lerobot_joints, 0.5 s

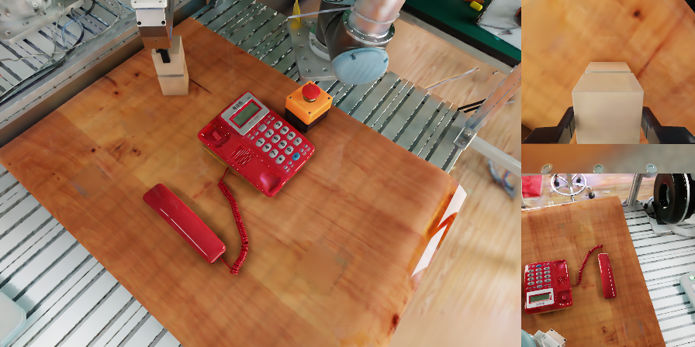R joints -47 -98 111 -103 -90 2, 368 -226 119, 0 0 -100, -74 -67 0, 60. Camera 731 300 653, -40 -28 -87, -62 78 3
{"j1.pos": -46.9, "j2.pos": -97.8, "j3.pos": 111.0, "j4.pos": -103.0, "j5.pos": -90.4, "j6.pos": 1.8, "grip.pos": 55}

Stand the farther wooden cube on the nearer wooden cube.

{"j1.pos": -46.9, "j2.pos": -97.5, "j3.pos": 111.8, "j4.pos": -104.0, "j5.pos": -90.4, "j6.pos": 1.8, "grip.pos": 77}
